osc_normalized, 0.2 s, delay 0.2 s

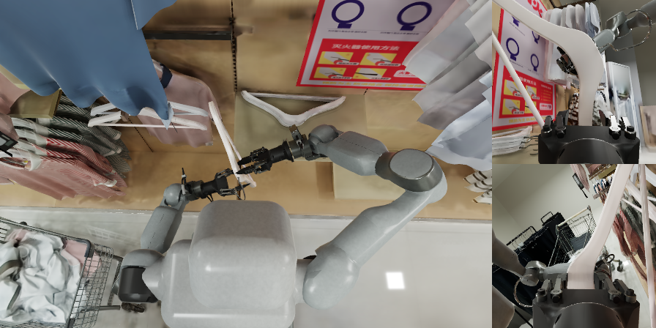R 363 -2 235, -27 93 -26, 84 10 -54, 46. L 366 -29 128, 21 -93 29, -97 -23 -5, 56. Camera -9 -47 1312, 34 2 -94, 2 -100 -1

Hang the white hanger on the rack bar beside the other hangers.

[0.008, 0.001, 0.002, 0.003, -0.004, -0.005, 0.99, -0.004, -0.001, 0.001, 0.000, 0.001, 0.006, 1.00]
